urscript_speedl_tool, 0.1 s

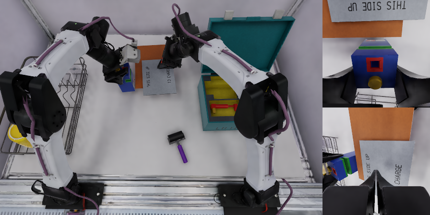R -5 594 467, -51 75 43, 84 54 3, 0. L -159 616 433, 52 85 6, 7 3 -100, 60. Camera 728, 0 90 43, 100 0 0

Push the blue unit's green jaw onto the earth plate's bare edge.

speedl(in_tool([0.002, 0.002, -0.003, 0.01, 0.03, 0.00]), a=5) # right
rq_move(255) # right
speedl(in_tool([-0.011, -0.003, -0.007, 0.02, -0.02, -0.04]), a=5) # left
rq_move(137) # left
